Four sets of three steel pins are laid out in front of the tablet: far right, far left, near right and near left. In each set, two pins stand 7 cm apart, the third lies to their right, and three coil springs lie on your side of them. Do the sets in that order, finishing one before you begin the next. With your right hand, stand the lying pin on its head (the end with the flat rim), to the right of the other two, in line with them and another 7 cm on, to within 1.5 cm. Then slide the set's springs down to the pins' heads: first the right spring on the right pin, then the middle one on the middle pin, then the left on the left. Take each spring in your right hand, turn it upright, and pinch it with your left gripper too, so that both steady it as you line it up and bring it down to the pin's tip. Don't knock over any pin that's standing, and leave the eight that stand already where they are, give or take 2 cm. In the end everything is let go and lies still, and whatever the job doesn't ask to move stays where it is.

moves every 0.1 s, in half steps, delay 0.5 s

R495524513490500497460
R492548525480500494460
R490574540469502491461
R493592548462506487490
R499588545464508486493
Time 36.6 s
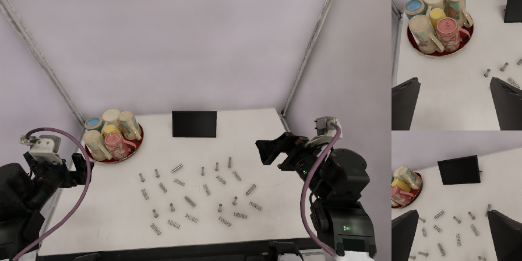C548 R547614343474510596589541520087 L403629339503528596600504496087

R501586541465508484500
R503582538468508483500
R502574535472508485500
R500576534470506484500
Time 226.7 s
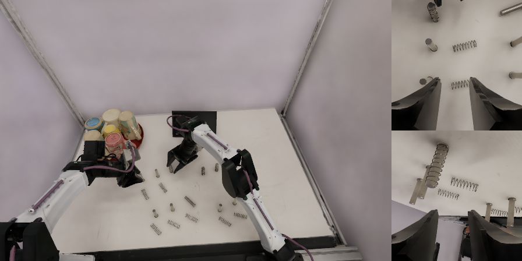C548 R466696371461592489572522434039 L437681355575558532540498409037

R490508502545456492500 L500488448497508492500
R492510503546456490500 L514488464498510490500
R492508507548456491500 L514490473498508490500
R491508509548456491500 L514488478498506490500
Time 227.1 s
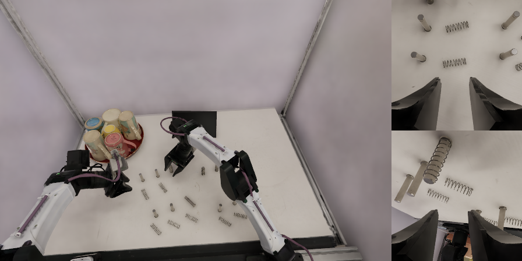C548 R464698367464593493581528449039 L428680345574558535543500410037

R492506511548456491500 L513488480498506490500
R489504512548456489500 L511488483497504492500
R491504513548458489500 L508490489498502495500
R491502513548458489500 L504492493
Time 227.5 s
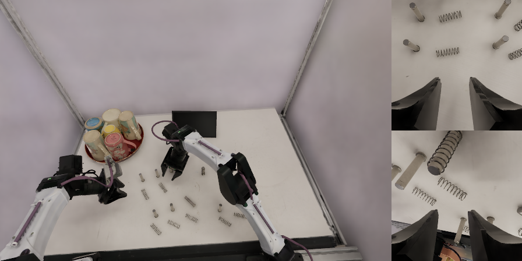C548 R462700364467594500591531472039 L426680341574558534542500409037

R490500515548458489500 L501496498
R488496519549458487500
R487494520549458487500 L498500504
R488494519549458487500 L497500505
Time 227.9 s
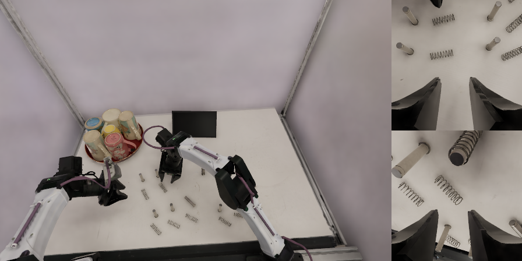C548 R460703361469595507595531498039 L427679338577556532540498408037

R489494517548462489500 L497500505
R492490523540472492500 L497500505
R491486527540474492500 L497500505
R488484528542474493500 L497500505
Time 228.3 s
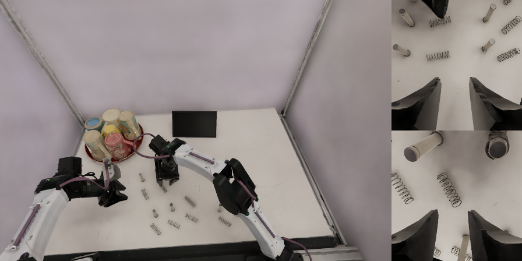C548 R458704358471594516594525524039 L428679337577555531539497408037

R493486526538478493500 L498500504
R496484525535480493500 L498500504
R490482524532482494500 L498500504
R493482526529488497500 L498500504
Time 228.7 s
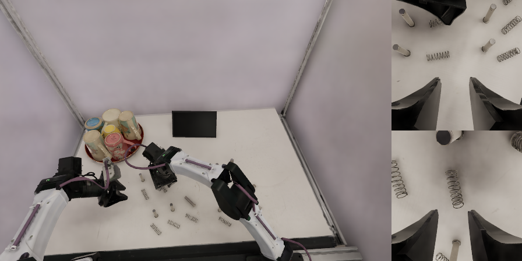C548 R456706355471593523588516546039 L428679337577555531539497408037

R495484527524494497500 L498500504
R500484527519500499500 L498500504
R501482528516504499500 L498500504
R500482527515504501500
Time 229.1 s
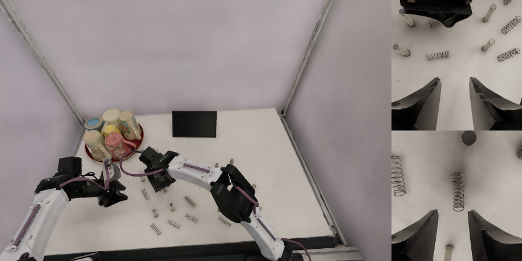C548 R455706355471591529581507558039 L428679337577555531539497408037

R500484527515504501500
R499484524512504502500
R498486517510504503500
R500492509
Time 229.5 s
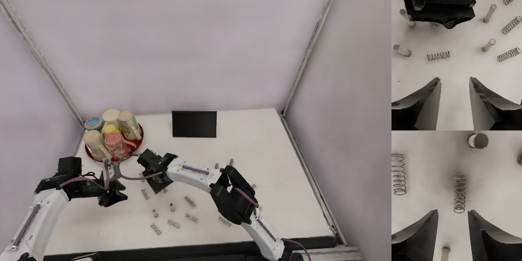C548 R454706355471590531578503563039 L428678337577555531539497408037

hold
R503504499
R502508496
R502506496
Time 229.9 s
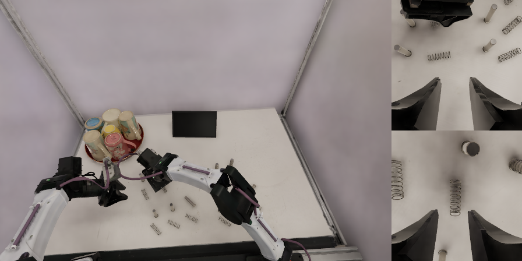C548 R454705357471589536578500562039 L428679338577555531539498408037

R500504496
R499504497
R499504497
R501504498
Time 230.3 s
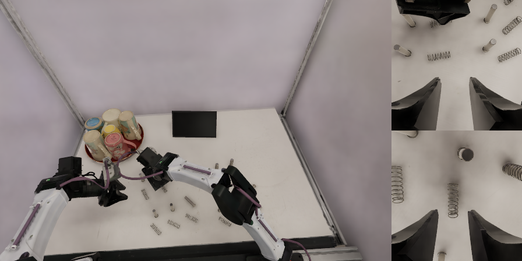C548 R454703358470587539579499562039 L428679338577555531539497408037

R501504498
R501504498
R500504496
R500504496
R499504497
R501504498
R501504498
R499504497
R499516497
R499528497
R500542500
R495546502
R491544504
R488544505501502503500
R490540506
R491538504
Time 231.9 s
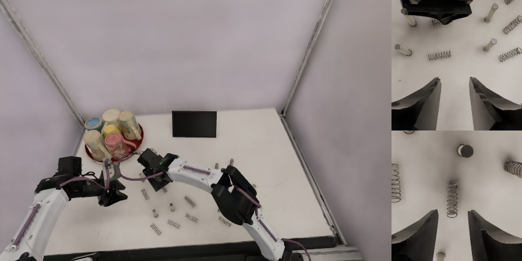C548 R455704358471588538579499562039 L427679338577555532539498408037

R494536503498502499493
R496536503496502498493
R497534501497502496491
R497534501
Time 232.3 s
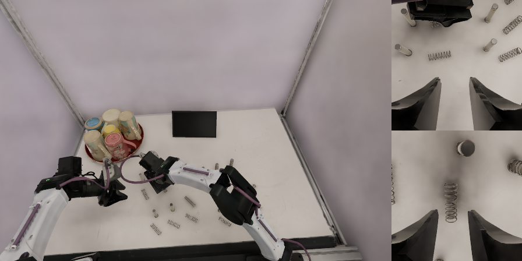C548 R455709358471587539579499562039 L427679338577555532539498408037

R497532501497502496493
R497530501
R497526501496502498493
R497512501
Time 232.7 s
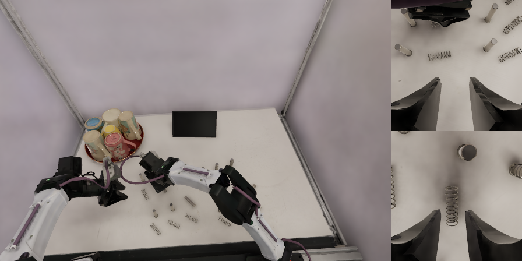C548 R455709358470587539579499562032 L427679338577555532539498408037

R496494503502500501477
R496494500502500501479
R497494501502500501487
R499496502502500501487
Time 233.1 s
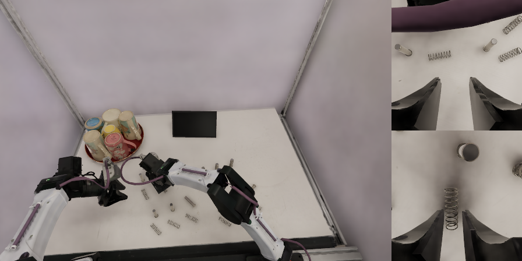C548 R455712358471588538579499561024 L427679338577555532539498408037

R499494502502500501487
R516472499502490501490
R535452498500480500490
R562442494500466500490
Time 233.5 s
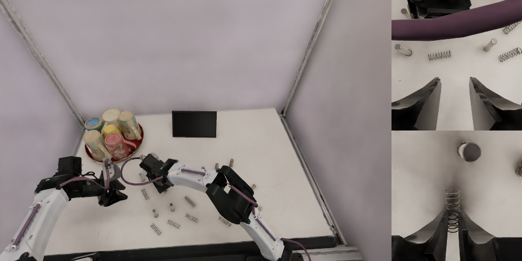C548 R455713358472588538579499561014 L427679338577555532539498408037

R582432489500456500490
R572432497503460504490
R568430499505456507490
R565438496505450507490
R555456490503456506490
R563456492505452507490
R567458492504448509490
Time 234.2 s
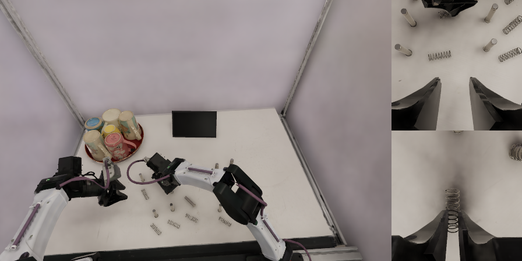C548 R461712356470590533573499568014 L427679338577555532539498408037

R555462490505454507490
R558464492504452509490
R565470488505446507490
R557478482502454505490
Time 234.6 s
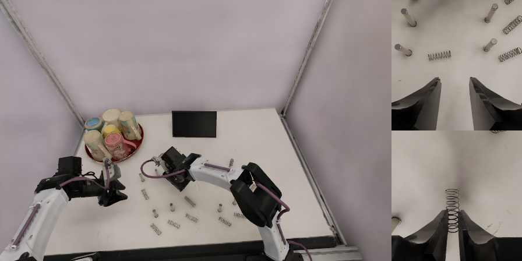C548 R473707355465590527561500580014 L427679338577555532539498408037

R564490481502452505490
R565500480501450507490
R560524475499452506490
R549532480501460507490
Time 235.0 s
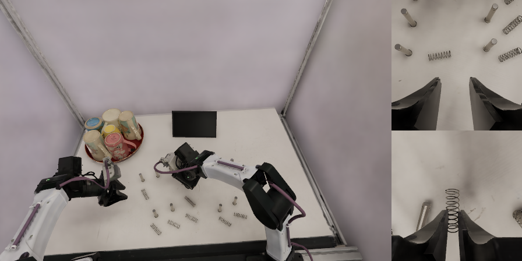C548 R483705355459589520544500590014 L427679338577555532539498408037

R523520485503470508490
R501508489504478509490
R492498498505484512490
R491494500503488511490
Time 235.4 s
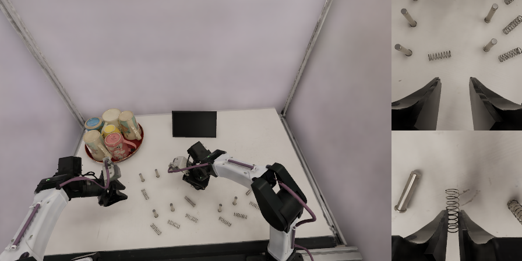C548 R493707354456589511527501596014 L427679338577555532539498408037

R495494497503490508490
R497494494499492506490
R498494495499494506490
R499494493497494505514
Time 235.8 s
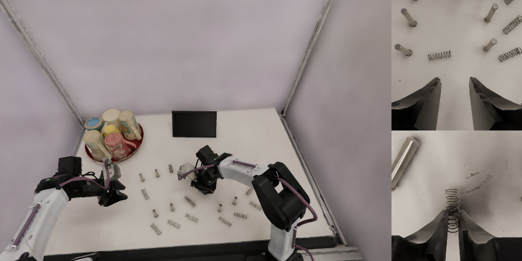C548 R499713352456590505517502599014 L427678338577555532539498408037

R499492493499494506506
R499492493497494505507
R501490494
R500486496499498502518
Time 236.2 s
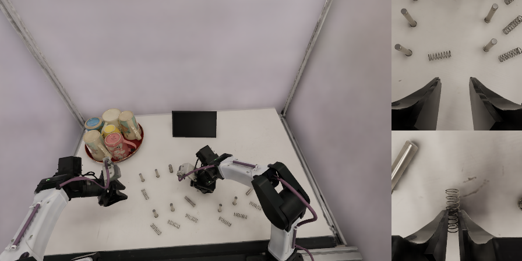C548 R498713353455589506514500599014 L427678338577555532539498408037

R500486496500500500518
R502468496500500500513
R502452496
R504448497498500486500
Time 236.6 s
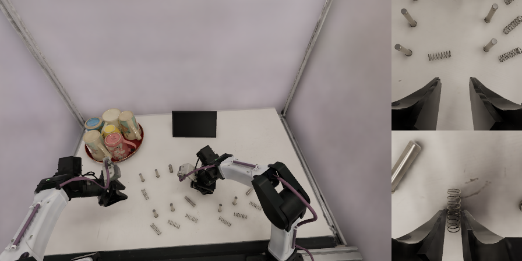C548 R498713352453588505512501599021 L427678338577555532539498408037

R501444503500500470500
R503456504500500457500
R513478496496502444500
R528508485489504434500
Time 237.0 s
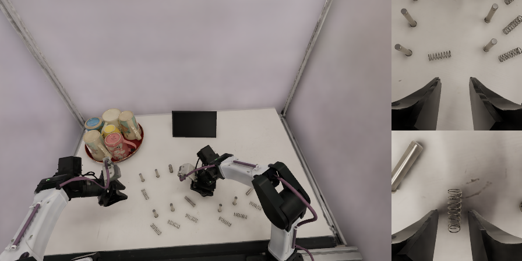C548 R498713352453588504511502599038 L427678338577555532539498408037

R541516483488508428500
R543510486490510427500
R540500487492508428500
R540496487494508429500
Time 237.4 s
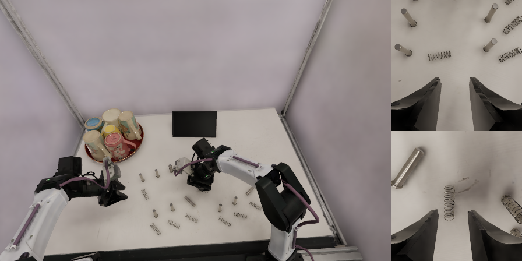C548 R495703354458591505510499600038 L427678338577555532539498408037

R543496486495508427500
R544496485494508434500
R543492486496508439500
R540488487499506454500
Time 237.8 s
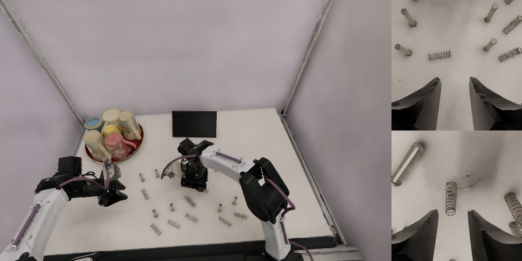C548 R496705354483598501508501600038 L427678338577555532539498408037

R538486488500506466500
R534486491501504476500
R526486493503504481500
R520488497504502484500
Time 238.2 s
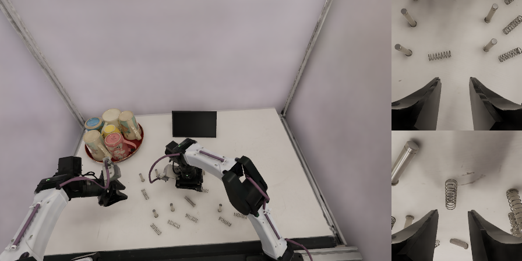C548 R496706354507600498509502600038 L427678338577555532539498408037

R518488496504502484500
R515490497503502486500
R510494498501502489500
R507500499501500494500
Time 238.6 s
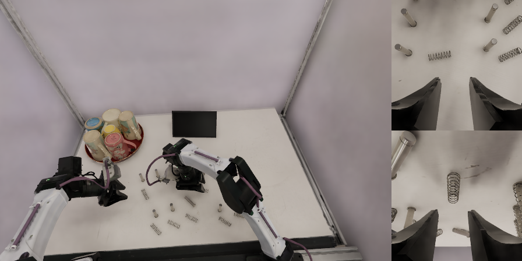C548 R498706353516599496510502599038 L427678338577555532539498408037

R505504498
R503504499
R501504498
R499504497
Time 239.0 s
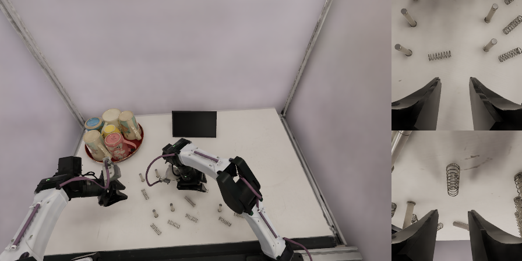C548 R500704352521598497511500599038 L427678338577555532539498408037

R499504497
R499504497
R501504498
hold
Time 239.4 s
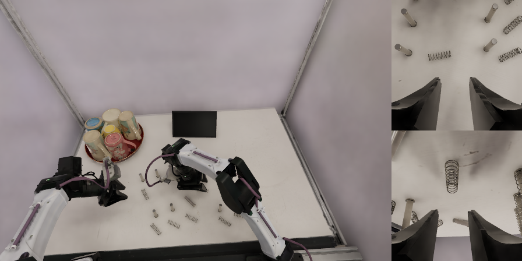C548 R501704353524597498511499599038 L427678338577555532539498408037

hold
R495500502
R495500502
R495500502
R496498503
R497498501
R497526501500502500500
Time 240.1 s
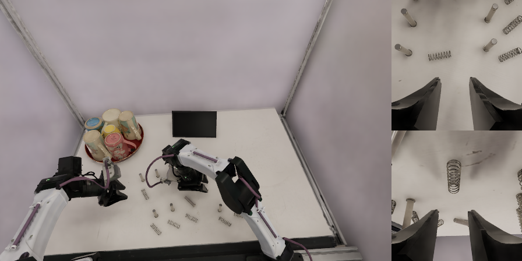C548 R501704352524597497511500599038 L427678338577555532539498408037

R497554501
R497566501500504500500
R497568501
R494550503
R494530503
R494516503501504503493
R497510501499504502493
R499510497498504499495
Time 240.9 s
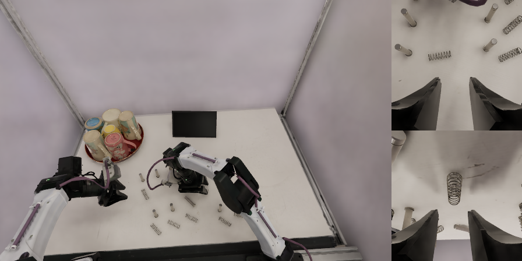C548 R502708352525597497511500599038 L427678338577555532539498408037

R502508496
R502508496
R501508498
R501504498
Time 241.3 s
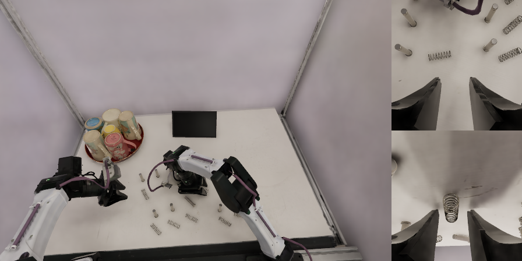C548 R501714353524597498511499599037 L427678338577555532539498408037

hold
R499500502500500500493
R499500502499500502493
R497500501499500502490
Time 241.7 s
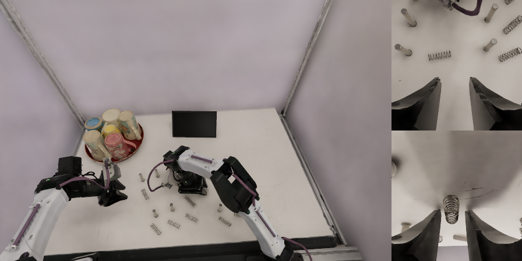C548 R501714352524597498512499599032 L427678338577555532539498408037

R498500499499500502495
R496500498499500502476
R496500498499500502479
R498500499499500502487
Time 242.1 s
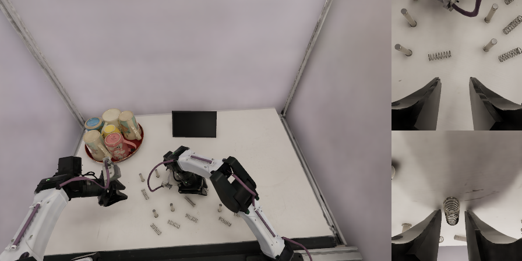C548 R501715352524597498513499599028 L427678338577555532539498408037

R498500499499500502488
R498500499499500502488
R480482499500502513490
R465464498501506528490
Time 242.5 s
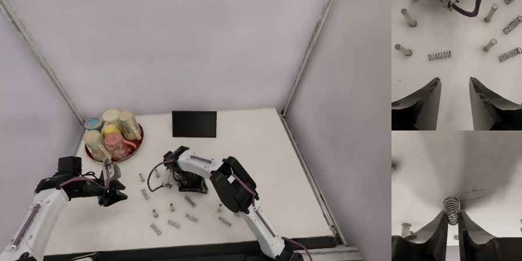C548 R501715353525597498513499599014 L427678338577555532539498408037

R446456499503510542490
R431448502504512556490
R423440510510512564490
R425434515512512565490
R425432522512512563490
R424432526512510565490
R424430528512508565490
